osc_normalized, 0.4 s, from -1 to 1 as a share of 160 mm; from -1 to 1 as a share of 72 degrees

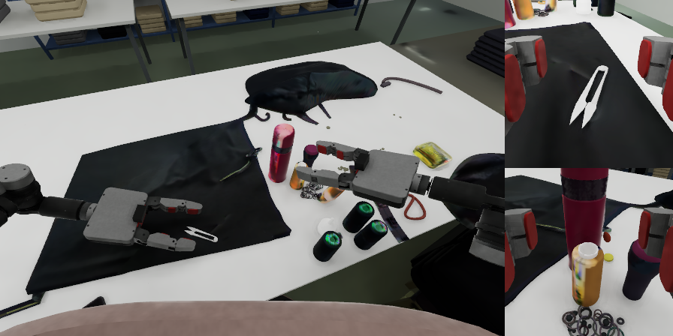R 515 -179 163, 57 75 -35, 80 -60 0, 106. L 339 166 63, -1 -96 -29, -100 2 -2, 98. Base. Camera 80 -2 677, 61 0 -79, 0 -100 0

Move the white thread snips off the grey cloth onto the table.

[0.000, 0.000, 0.000, 0.000, 0.000, 0.000, -1.00, -0.024, -0.062, -0.150, 0.002, 0.002, 0.002, 0.12, 0.000, 0.000, 0.000]
